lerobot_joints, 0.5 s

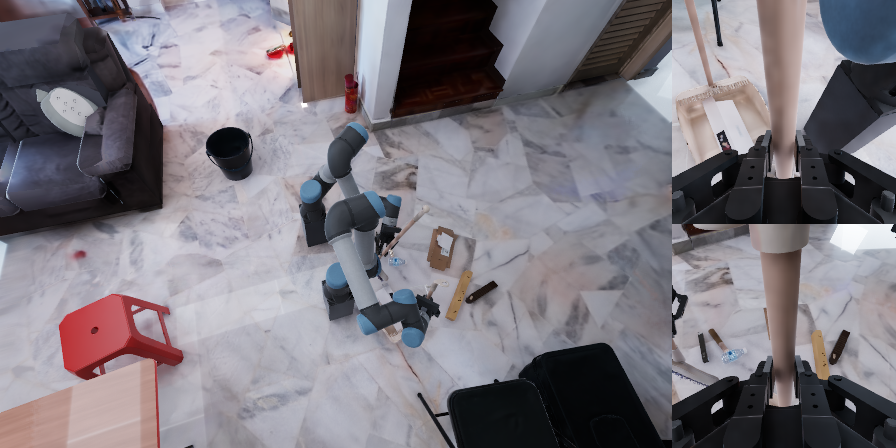R joints -264 -101 115 -68 -49 -143, 323 -490 574, 60 52 -61, 69 -72 7, 16. L joints -231 -68 132 -176 -134 47, 277 -153 384, -37 -65 -67, -92 36 16, 18. Camera -175 -786 1945, 15 48 -86, 96 -29 0
{"right_j1.pos": -264.2, "right_j2.pos": -100.5, "right_j3.pos": 115.5, "right_j4.pos": -68.5, "right_j5.pos": -49.0, "right_j6.pos": -143.4, "right_grip.pos": 19, "left_j1.pos": -231.0, "left_j2.pos": -68.5, "left_j3.pos": 132.3, "left_j4.pos": -175.8, "left_j5.pos": -134.0, "left_j6.pos": 47.2, "left_grip.pos": 21}

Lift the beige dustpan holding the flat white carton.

{"right_j1.pos": -264.2, "right_j2.pos": -100.5, "right_j3.pos": 115.5, "right_j4.pos": -68.5, "right_j5.pos": -49.0, "right_j6.pos": -143.4, "right_grip.pos": 0, "left_j1.pos": -218.6, "left_j2.pos": -59.9, "left_j3.pos": 123.4, "left_j4.pos": -179.1, "left_j5.pos": -122.0, "left_j6.pos": 58.2, "left_grip.pos": 0}
